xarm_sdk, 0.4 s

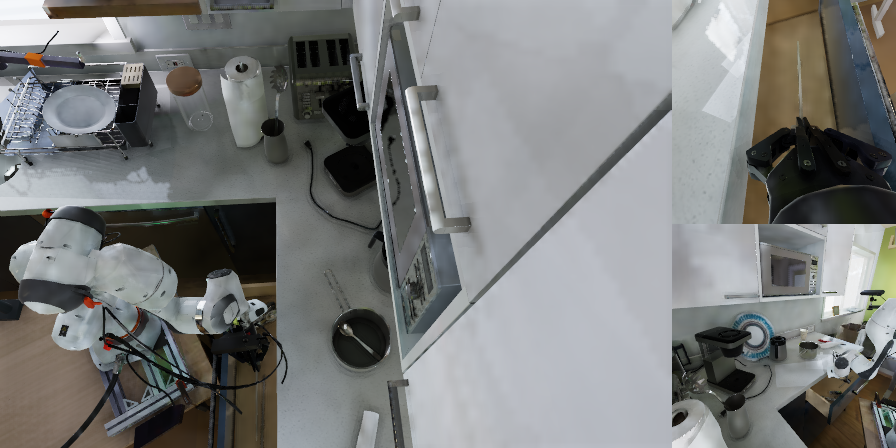R 279 -314 -69, -11 -63 -77, -86 44 -24, 6. Camera 358 -620 1315, 25 39 -89, 85 -52 1
arm.set_servo_cartesian([279.3, -313.7, -69.0, -162.8, -36.8, -127.6])
arm.set_gripper_position(55)

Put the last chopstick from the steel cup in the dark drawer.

arm.set_servo_cartesian([281.1, -315.8, -111.0, -162.4, -36.9, -127.7])
arm.set_gripper_position(0)
